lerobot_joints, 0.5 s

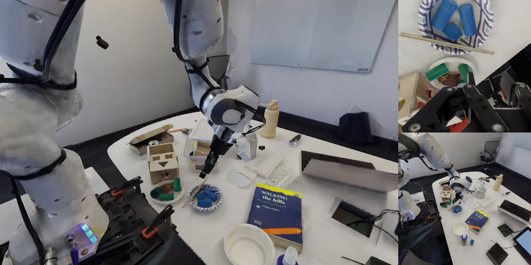R joints -45 27 28 -133 -1 134 -138, 409 -60 182, -30 30 -90, -84 -54 10, 40. Camera -11 -470 647, 62 64 -45, 71 -71 -2
{"j1.pos": -44.6, "j2.pos": 27.0, "j3.pos": 28.5, "j4.pos": -132.7, "j5.pos": -1.0, "j6.pos": 133.9, "j7.pos": -137.6, "grip.pos": 45}

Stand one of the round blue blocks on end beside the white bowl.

{"j1.pos": -43.0, "j2.pos": 48.5, "j3.pos": 24.3, "j4.pos": -119.9, "j5.pos": -10.2, "j6.pos": 136.0, "j7.pos": -149.5, "grip.pos": 45}
